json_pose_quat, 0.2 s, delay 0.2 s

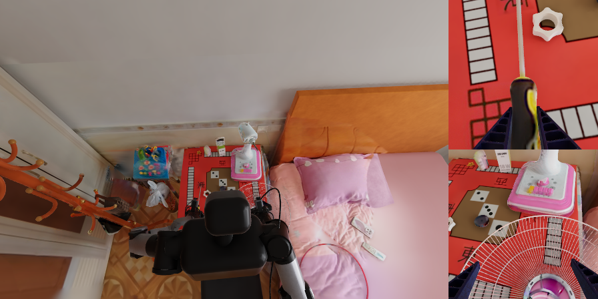R 249 -209 228, 81 14 -57, 16 -99 -3, 103. L 275 171 76, 58 -8 -81, -19 -98 -4, 29. Camera -95 -12 1511, 51 -3 -86, -9 -100 -2
{"right": {"position": [0.249, -0.209, 0.228], "rotation": [0.049, -0.884, -0.062, -0.461], "gripper": 0.103}, "left": {"position": [0.275, 0.171, 0.076], "rotation": [0.009, 0.946, -0.099, 0.309], "gripper": 0.029}}

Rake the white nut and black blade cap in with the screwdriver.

{"left": {"position": [0.270, 0.188, 0.031], "rotation": [0.024, 0.922, -0.063, 0.381], "gripper": 0.000}}
